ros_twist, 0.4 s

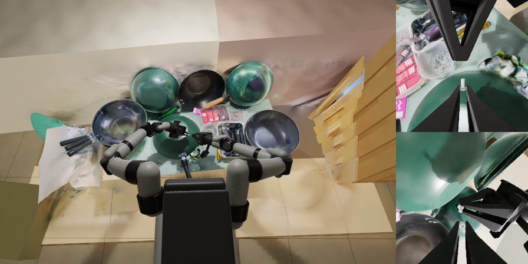R 411 -3 160, 46 79 -41, -41 60 69, 7. L 430 40 140, -8 -78 -63, -89 34 -30, 8. Camera -157 -1 1313, 46 -2 -89, -2 -100 1

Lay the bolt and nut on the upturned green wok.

right_twist: {linear: {x: 0.005, y: 0.000, z: -0.003}, angular: {x: 0.00, y: 0.00, z: 0.01}}
right_gripper: {position: 0.004}
left_twist: {linear: {x: 0.000, y: 0.000, z: 0.000}, angular: {x: 0.00, y: 0.00, z: 0.00}}
left_gripper: {position: 0.000}
